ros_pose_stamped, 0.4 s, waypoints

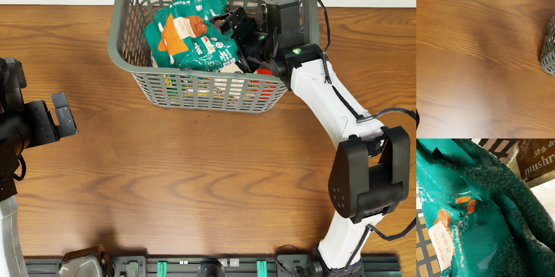R 507 -32 203, 54 63 -57, -33 -46 -82, 105. L 261 312 342, 61 15 -78, 23 -97 -1, 107. Camera 19 32 902, 33 -3 -94, -1 -100 3
right_pose: {position: {x: 0.5070, y: -0.0319, z: 0.2028}, orientation: {x: -0.837, y: 0.286, z: -0.173, w: 0.433}}
right_gripper: {position: 0.1051}
left_pose: {position: {x: 0.2606, y: 0.3121, z: 0.3417}, orientation: {x: -0.936, y: -0.110, z: -0.332, w: 0.042}}
left_gripper: {position: 0.1073}

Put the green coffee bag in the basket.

right_pose: {position: {x: 0.4849, y: -0.0477, z: 0.2055}, orientation: {x: -0.888, y: 0.237, z: -0.128, w: 0.372}}
right_gripper: {position: 0.1057}
left_pose: {position: {x: 0.2606, y: 0.3119, z: 0.3416}, orientation: {x: -0.936, y: -0.109, z: -0.332, w: 0.042}}
left_gripper: {position: 0.1078}
